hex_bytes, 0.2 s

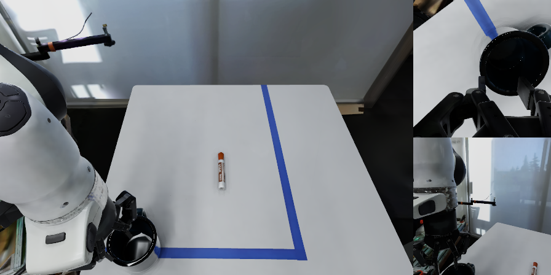R -167 487 138, 5 100 -3, 57 -1 82, 44. Camera 631, 0 78 63, 100 0 0

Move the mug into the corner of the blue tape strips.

8047AB7FC80682A7BF810
